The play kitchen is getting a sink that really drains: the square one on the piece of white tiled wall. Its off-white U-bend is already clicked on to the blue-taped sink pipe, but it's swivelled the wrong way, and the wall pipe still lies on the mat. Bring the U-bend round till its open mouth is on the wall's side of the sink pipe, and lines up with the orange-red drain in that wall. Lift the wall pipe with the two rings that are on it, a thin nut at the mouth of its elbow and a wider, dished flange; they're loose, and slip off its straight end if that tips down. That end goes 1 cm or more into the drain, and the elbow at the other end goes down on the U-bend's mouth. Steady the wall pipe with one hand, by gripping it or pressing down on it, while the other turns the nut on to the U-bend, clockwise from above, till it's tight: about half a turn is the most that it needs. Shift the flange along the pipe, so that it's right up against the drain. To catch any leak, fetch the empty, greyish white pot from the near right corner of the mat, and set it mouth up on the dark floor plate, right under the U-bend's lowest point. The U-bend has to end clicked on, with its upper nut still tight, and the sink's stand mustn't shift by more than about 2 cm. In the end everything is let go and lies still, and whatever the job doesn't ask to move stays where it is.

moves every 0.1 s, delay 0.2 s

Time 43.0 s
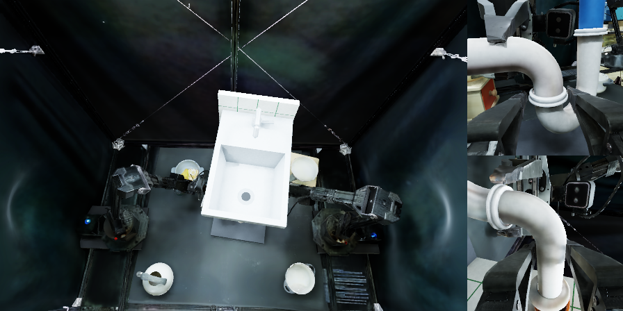C564 R500757343405526515474403500029 L507768331593485465465502406044

R499500498 L498501496499515500490
R499500498 L499501497499511500490
R499500498 L499500496499508500490
R499500498 L499500496499505500490
L500500496499503500490
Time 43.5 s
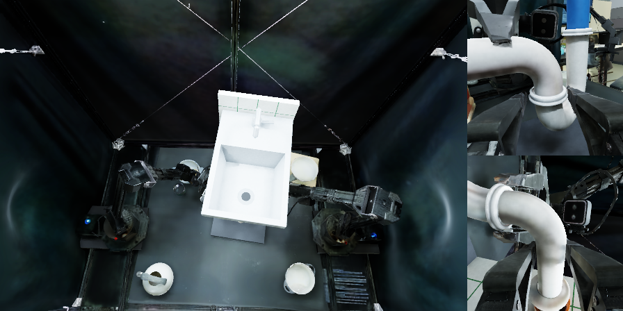C564 R500757343405526515474403500029 L506768330584485448448503415043

L500500496
L500501496
L500501496
L500501496
L500500496
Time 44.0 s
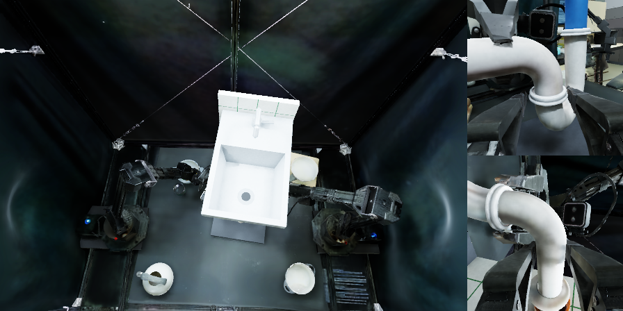C564 R500757343405526515474404500029 L506768330583485447447503415043

L500500496
L500500497
L500500497
L500500497
L500500497
L500500497
L500500497
L500500497
L500500497
L500500498
L500500498
hold
L500500499
L500500499500501500518
L500500499500501500518
L501499499501500500515
R502500502 L501499510501497499500
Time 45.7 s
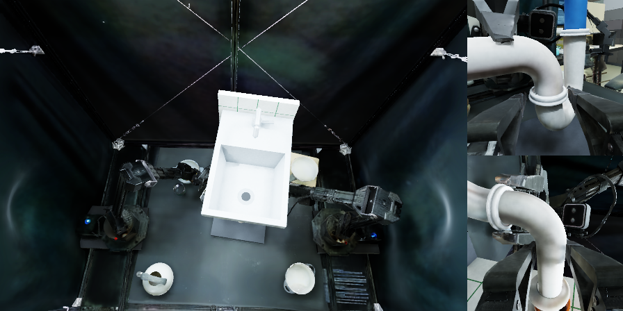C564 R500757342404526514474403500029 L506768327581485444443501418058

R502500502 L501499513501496499500
R502501501 L501499512501496499500
R502501501 L500499512501496499500
L491501516
L482503520
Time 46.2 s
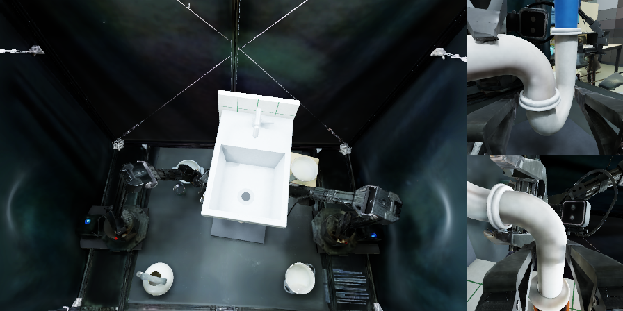C564 R500757342404526514474403500029 L506768327581485444443502418060

L469501525500493502500
L461499526501488505500
R501501501500501499514 L456488529503479507500
R501500501500500499514 L454482531504472509500
R501500501500500500511 L459481528504473509500
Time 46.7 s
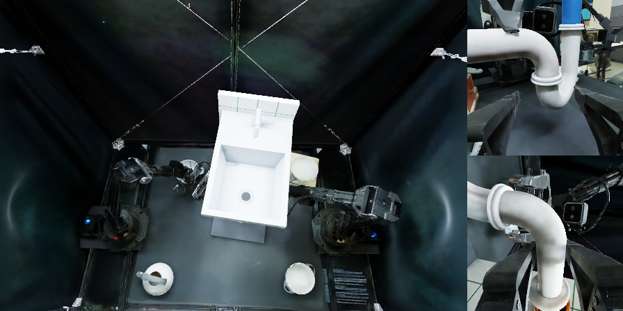C564 R500757342405526515474403500030 L494768337589490456456501410060

R502499505 L465485525503476508500
R501499506 L474490518501482506500
R501499505 L480494514500486505500
R501499504 L488498507500492503500
R501499504 L494500504499496501500
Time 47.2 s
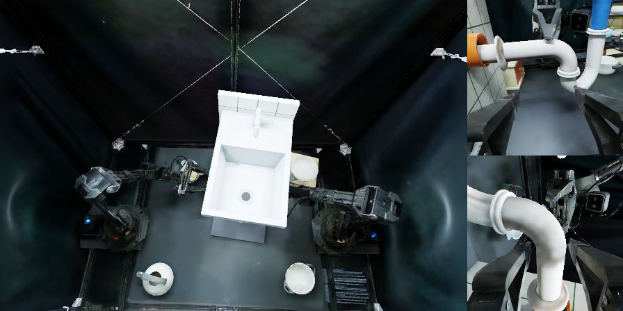C564 R500758341404526513474403500041 L480761348599501486486503401060

R502499511501503500500 L497502502
R503499518501504500500 L498502501
R503500524501505501500 L498502501
R503500527501506502500 L498502501
R502500528501506502500 L498502501
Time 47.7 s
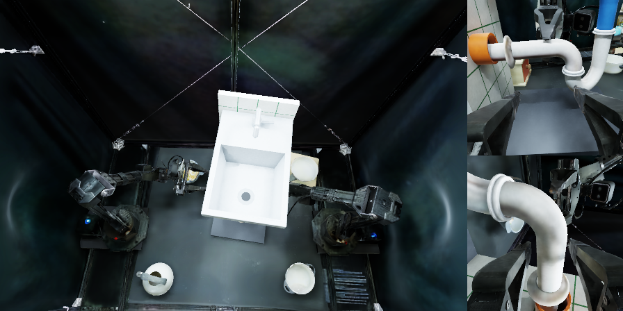C564 R501757346405526518474403500041 L479761349599502489489503401060

R501499527501506502500 L498501501
R501500527501506502500
R500500526501505502500
R500500521501503501500
R499500517
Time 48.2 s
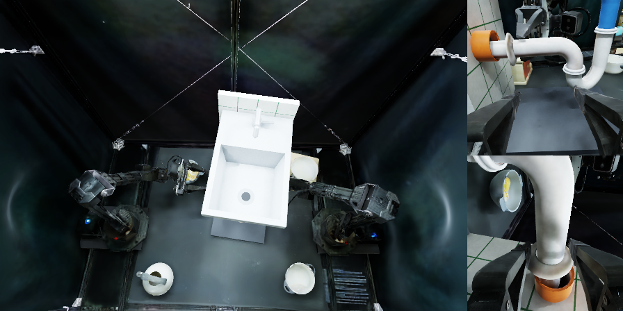C564 R504757358407523527476403501041 L479762349599502490490502401060

R498500512
R497500510
R497500505
R497500503
R497500501
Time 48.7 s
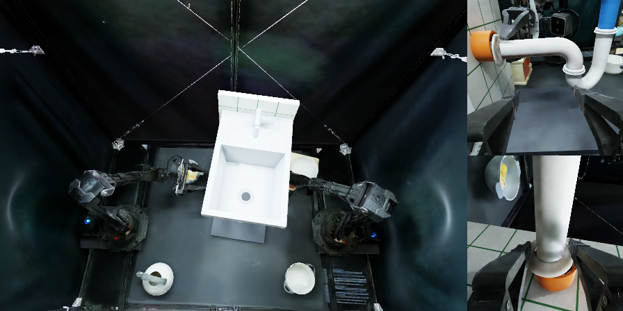C564 R504757364407523529476403500041 L479761349599502490490502401060

R497500501
R497500501
R497500501
R498500501
hold
hold
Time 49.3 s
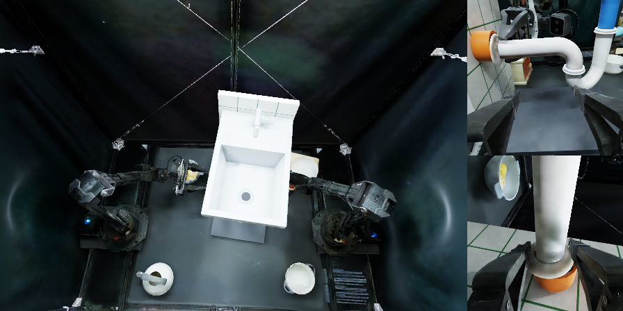C564 R504757364407523529476403500041 L479761349599502490490502401060

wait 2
R500500499
R499500498
R499500497
R499500496
R498500493500501500509
R498501491500500500509
R505499485500500500510
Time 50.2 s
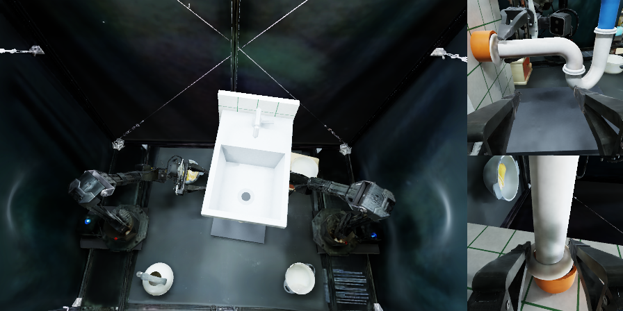C564 R503757364407522530477403501045 L479761349599502490490502401060

R514497482500499499506
R528495473498498499500
R538495466496498500500
R540505451488495499500
R538516438481493498500
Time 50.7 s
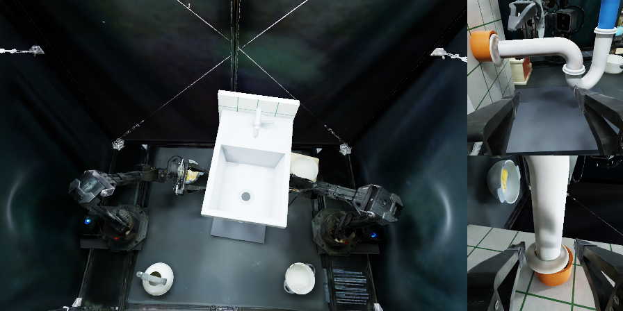C564 R510755356407522529478403504054 L479761349599502490490502401060

R533528431478490495496
R528535429477489492500
R528539431477489490495
R529540430476488490500
R532538431476487489500
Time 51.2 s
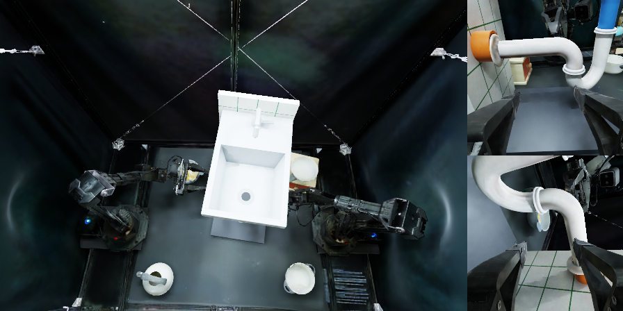C564 R524764328406533508472411535050 L479761349599502490490502401060

R534535430475487488500
R536533431475487486495
R537534430475486484495
R539531431475485481495
R542529432475485479500
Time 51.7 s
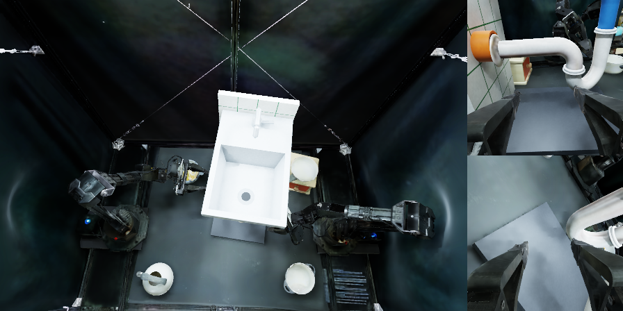C564 R537777297414544476451438561045 L479761349599502490490502401060

R544524437477486479500
R545521441479486479500
R540516451483488480500
R535514460486489482500
R528512471490492485495
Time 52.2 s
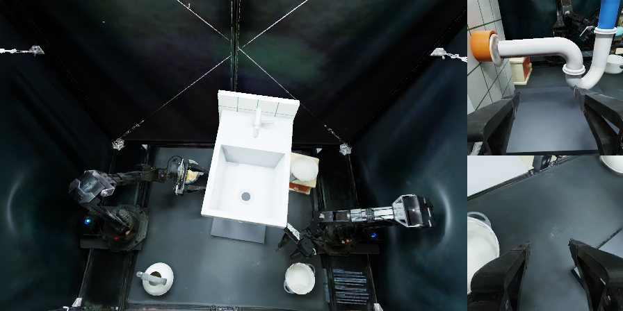C564 R553783270435551443427480565043 L479761349599502490490502401060

R523511478493494488495
R516510488497496493500
R511509494499497495500
R507508498500499497500
R506507499
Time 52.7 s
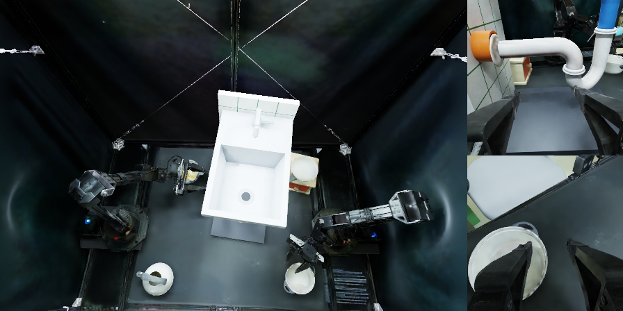C564 R560784261446551433421496561039 L479761349599502490490502401060

R506507499
R506508499
R505506499
R503504500
R502502500
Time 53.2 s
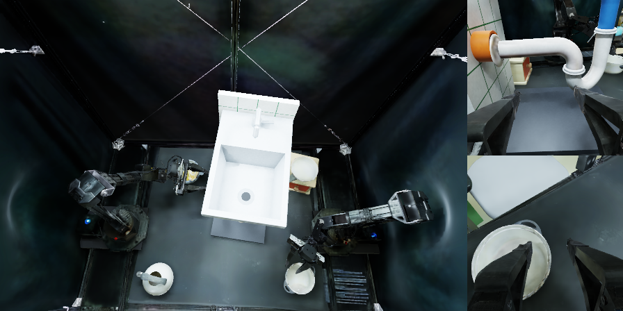C564 R561786261448552433420498560039 L479761349599502490490502401060

hold
hold
hold
R498504498
R496508495
R494515491
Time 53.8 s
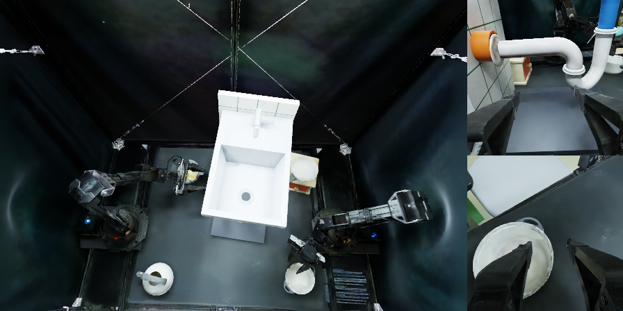C564 R561787261448553433420497560039 L479761349599502490490502401060

R493520488
R494523490
R496524492
R497523496
R498521497
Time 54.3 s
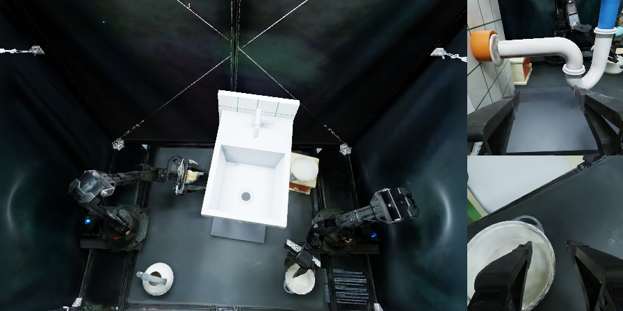C564 R559796257448554433420496559039 L479761349599502490490502401060

R499516498
R500511498
R502506498
R502501499
R502499498
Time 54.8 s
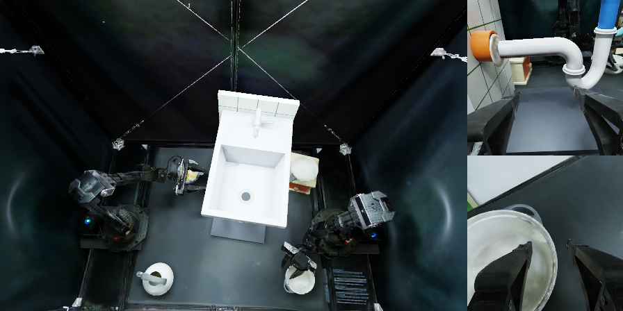C564 R558803256448554434421498561039 L479761349599502490490502401060

R502498499
R503498498
R502498499
R502498499
hold
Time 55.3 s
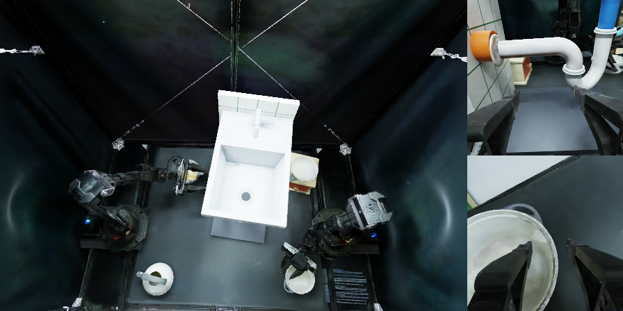C564 R558803256448553433420498561039 L479761349599502490490502401060

hold
hold
hold
hold
hold
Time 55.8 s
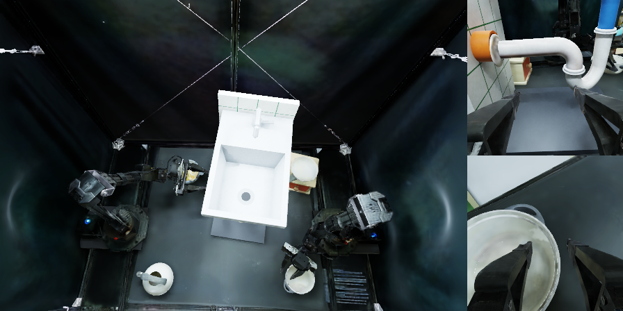C564 R558803256448553433420498560039 L479761349599502490490502401060

R500500500500500500461
R500500500500500500461
R500500500500500500477
R500500500500500500488
R500500500500500500488
R500500500500500500488
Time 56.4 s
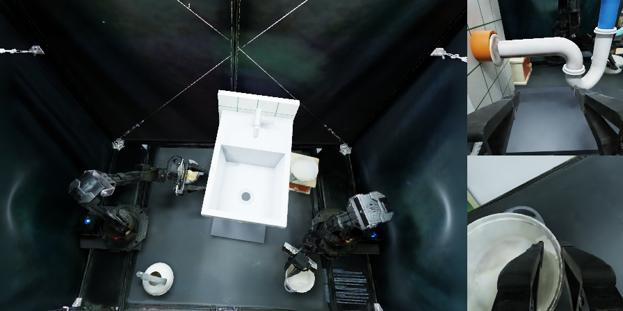C564 R559803256448553433420498560013 L479761349599502490490502401060

R499493500
R499486500
R494479509500505500490
R489475517501510500490
R477482534501520501490
R469492547501526501490
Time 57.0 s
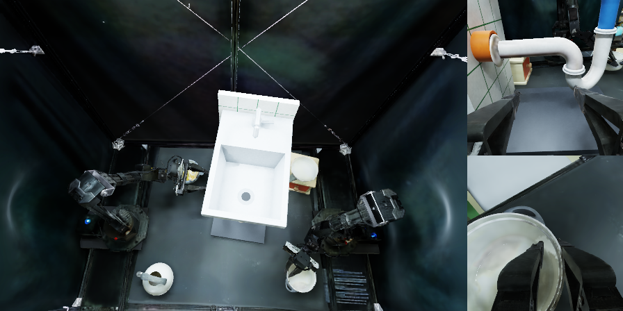C564 R558797258446553435423499564013 L479761349599502490490502401060

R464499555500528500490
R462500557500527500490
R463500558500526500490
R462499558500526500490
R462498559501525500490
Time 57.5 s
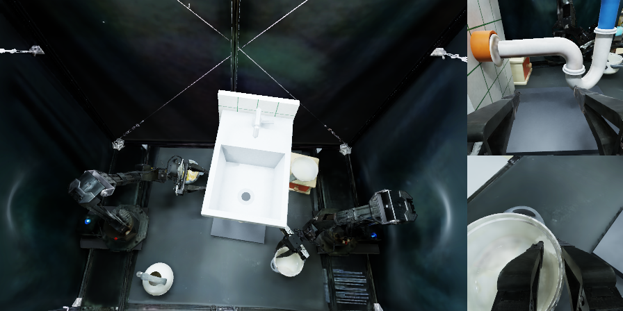C564 R544795280425553461453499588013 L479761349599502490490502401060

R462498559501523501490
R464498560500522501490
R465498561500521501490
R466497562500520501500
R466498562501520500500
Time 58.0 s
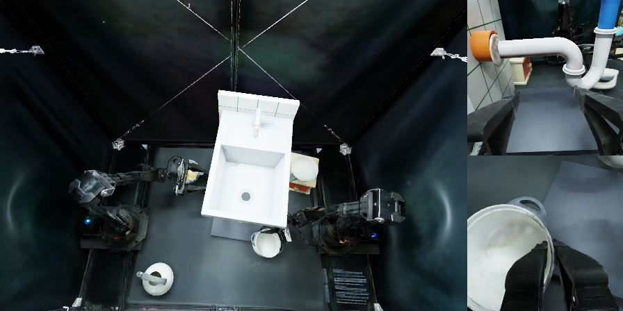C564 R530795304416553488485499599002 L479761349599502490490502401060

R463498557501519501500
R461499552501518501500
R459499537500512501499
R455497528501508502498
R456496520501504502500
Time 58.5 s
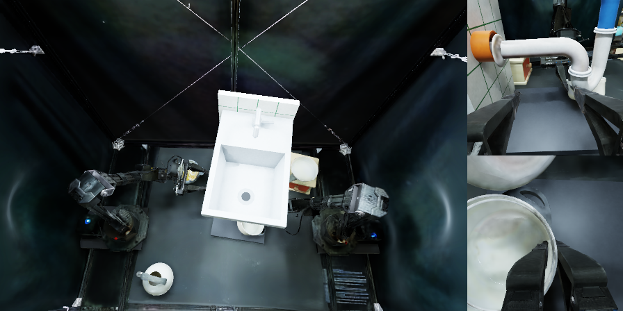C564 R516797325417555509510499599004 L479761349599502490490502401060

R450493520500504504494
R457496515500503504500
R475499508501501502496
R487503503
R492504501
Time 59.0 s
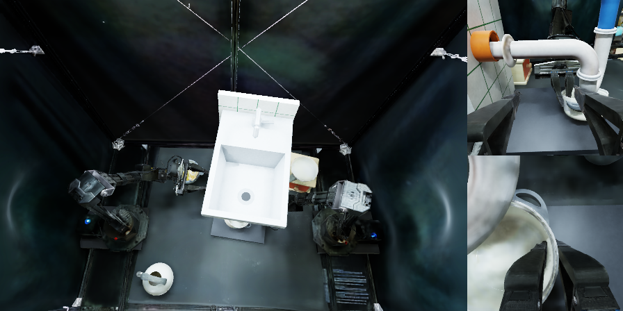C564 R502796331416553513515499599004 L479761349599502490490502401060

R495506499
R497509499
R497508498
R498507498
R499507498
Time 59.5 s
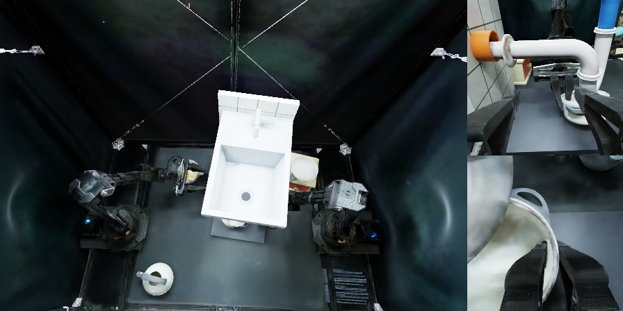C564 R500797331415551514515499599004 L479761349599502490490502401060

R499507498
R499507498
R499508498
R499508498
R499507498
R499507498
R499507498
R499507498
R499507498
R499507498
R499507498
R501503498501499497497
R503499499501500497497
R505499499502500495497
R507499499503500494497
R509500500504500492497
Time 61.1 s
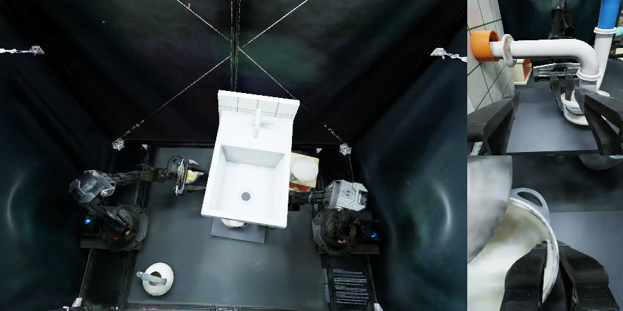C564 R501797331416553514516498599004 L479761349599502490490502401060

R509500499505500490497
R509500499506500490497
R507501498506499491497
R505502498504499493497
R503503499503500494497
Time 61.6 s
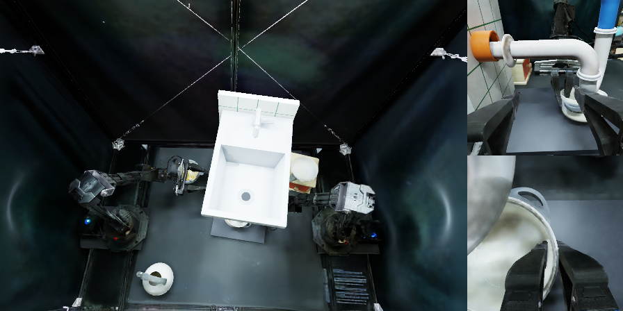C564 R505797331423562519516491598004 L479761349599502490490502401060

R501504499502499496497
R499505500501499497497
R498507500
R498508501
R497509501
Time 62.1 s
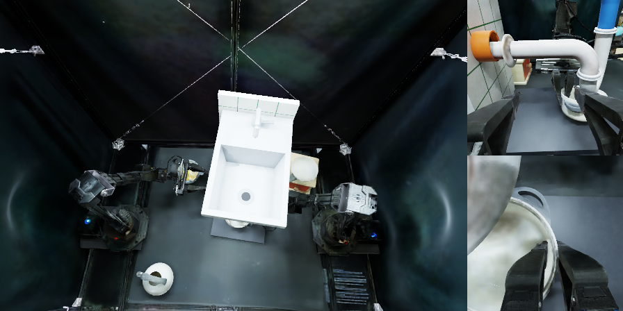C564 R506797331426564520516489598003 L479761349599502490490502401060

R497510500
R498510501
R499509500
R500509499501499497497
R500509500501499497497
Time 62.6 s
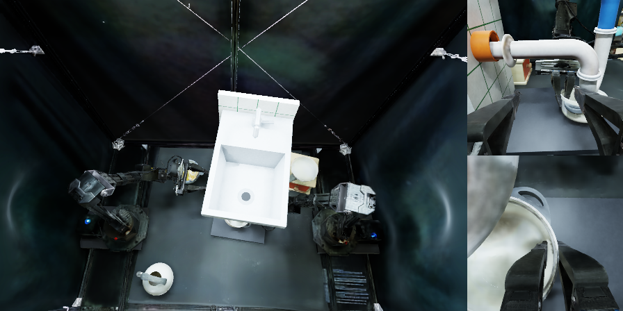C564 R505797332425563520517489598004 L479761349599502490490502401060

R500508499501498497497
R500508500501498497497
R500509500501499497497
R500508500
R501508500
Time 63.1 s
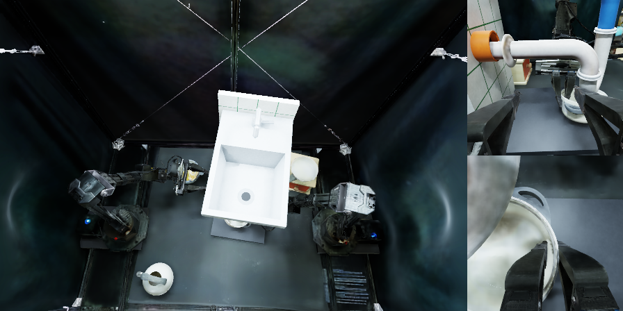C564 R505797332425563520517489598004 L479761349599502490490502401060

R501508499501498497497
R501508499501498497497
R501508499501498497497
R501508500
R501508500
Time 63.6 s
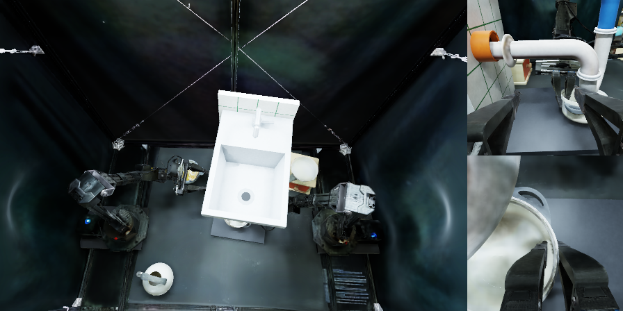C564 R504797332425563520516488598004 L479761349599502490490502401060

R501505500500500499497
R501502500500500500497
R501502500500500500525
R501503499500499499525
R500502500500499499517
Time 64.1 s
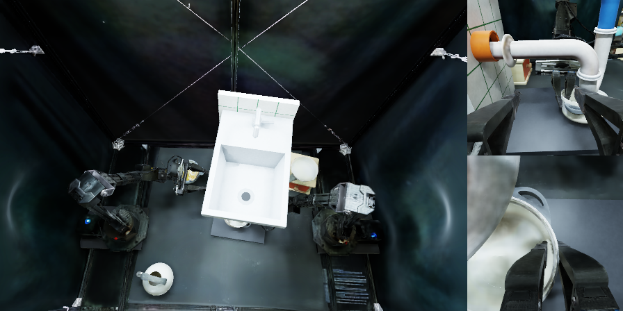C564 R505798332425563520516489598010 L479761349599502490490502401060

hold
R499500502
R499500501
R498499502
R502493503 L504502494499499499500
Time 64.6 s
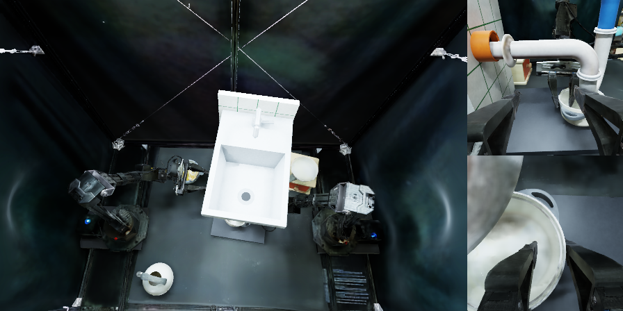C564 R505799331426564519515488598027 L479761349599502490490502401060

R506487504 L508505488498497497500
R514479501 L514509475496496494500
R522474498 L518513467495495493500
R527471492500501504500 L518514460495492493500
R530470488500502506500 L515514457496489493500
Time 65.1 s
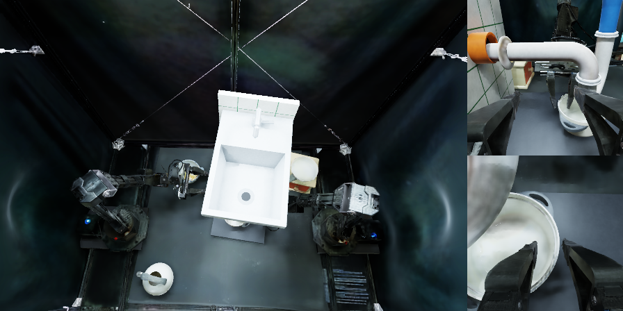C564 R509794331426565519516490598027 L482763344600495496496500400060

R526474485498503508500 L513514460499487495500
R521479482497504509500 L511513465501486496500
R515484482496503509500 L511511475503486498500
R513487484496503508500 L512510481503487499500
R509489490498503506500 L519504493502492499500
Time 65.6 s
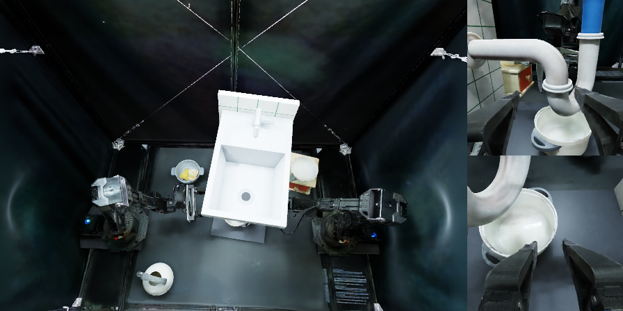C564 R520784325421557521521494598027 L489767327598486514514500401060

R507492491498502505500 L526499500502496499500
R503495494498501503500 L525497506
R501497497 L523497504
R500498498 L514499502
R500499498 L507501500
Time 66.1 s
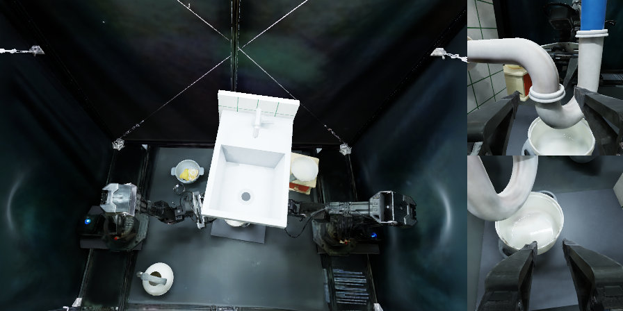C564 R522782323418553522525498597027 L497767327596485522522502402060

L503501499
L502501499
R500499498 L502500499
R500499498 L502500499
L502501499
hold
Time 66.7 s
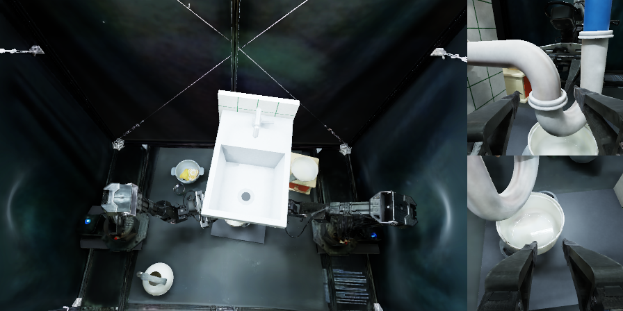C564 R523781322418553522524498597027 L499767327596485522522502403060

hold
hold
hold
L500500500499500500460
L500500500499500500460
L500499500500500500460
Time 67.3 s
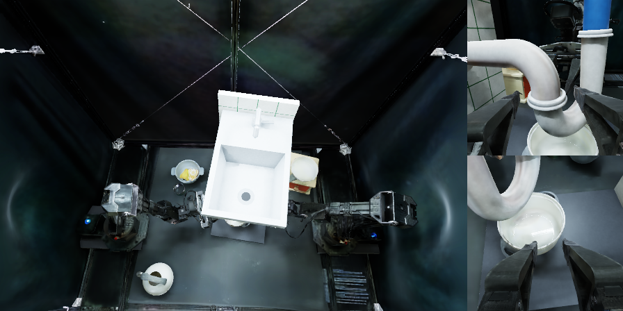C564 R522781322418553521524498597027 L499767327597485521522502402047

L500499499500501500460
L500500499500501500460
L500499499500501500460
L500500500500503500490
L501500501500505500490
